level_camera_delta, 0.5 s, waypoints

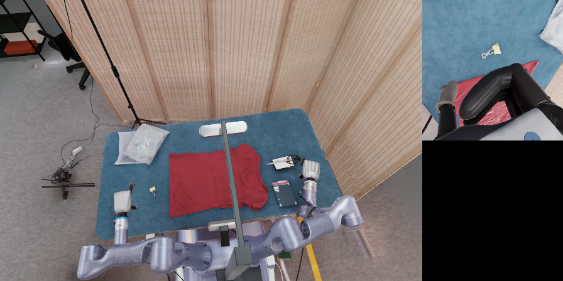R 462 1231 573, -25 88 41, 27 -34 90, 46, tips -9 94 128, -20 137 142, -22 84 85, -39 81 76, -54 84 60. L -421 1209 419, 37 80 47, -18 -44 88, 105, tips 10 72 144, 16 169 138, 25 83 89, 39 87 72, 55 88 60. Camera 1376, -2 85 53, 100 2 0

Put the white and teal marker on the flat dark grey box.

R563567571481564527496
